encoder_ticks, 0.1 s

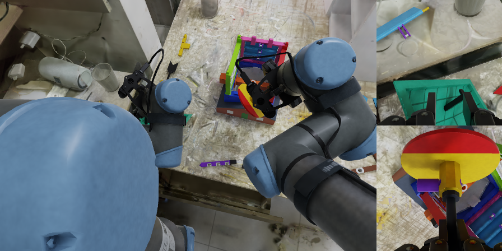R joints -47 -88 -131 -28 79 -96, 479 -61 289, 41 13 -90, 61 70 37, 10. L joints -81 -99 -147 -4 124 -55, 392 335 198, 20 60 -78, 94 -35 -3, 27. Camera 91 7 885, 36 21 -91, 23 -96 -13
1513,1047,559,1725,2952,958,10,1123,917,381,2004,3459,1426,27

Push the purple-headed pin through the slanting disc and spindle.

1529,1042,560,1727,2926,938,0,1154,911,388,1992,3447,1410,27
